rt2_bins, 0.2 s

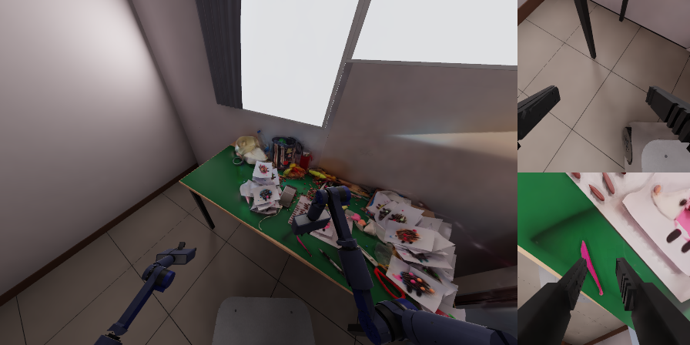R 483 -200 57, 1 0 -100, 26 -97 1, 27. L 463 437 -138, 56 1 -83, 1 -100 0, 82. Base. Camera 176 -1 746, 72 3 -69, 2 -100 -2

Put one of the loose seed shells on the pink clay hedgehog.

0 167 123 120 129 125 59 169 128 128 128 128 128 128 0 128 128 128
